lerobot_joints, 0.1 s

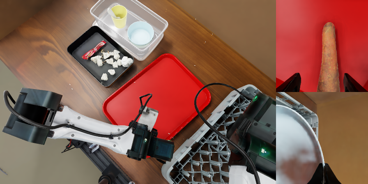R joints 16 95 88 -50 64 -22, 400 -293 301, 48 -79 -39, -1 -45 89, 3. L joints -58 98 61 -52 -18 -82, 194 18 67, 28 12 -95, 40 -92 0, 51. Camera 142 4 772, 20 18 -96, 70 -72 1
{"right_j1.pos": 15.7, "right_j2.pos": 95.0, "right_j3.pos": 87.9, "right_j4.pos": -50.4, "right_j5.pos": 63.9, "right_j6.pos": -22.2, "right_grip.pos": 4, "left_j1.pos": -58.3, "left_j2.pos": 97.6, "left_j3.pos": 61.4, "left_j4.pos": -51.7, "left_j5.pos": -17.8, "left_j6.pos": -82.3, "left_grip.pos": 54}

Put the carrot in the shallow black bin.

{"right_j1.pos": 15.5, "right_j2.pos": 95.4, "right_j3.pos": 88.3, "right_j4.pos": -50.6, "right_j5.pos": 63.8, "right_j6.pos": -22.2, "right_grip.pos": 0, "left_j1.pos": -59.7, "left_j2.pos": 98.8, "left_j3.pos": 64.1, "left_j4.pos": -53.0, "left_j5.pos": -18.1, "left_j6.pos": -83.9, "left_grip.pos": 55}
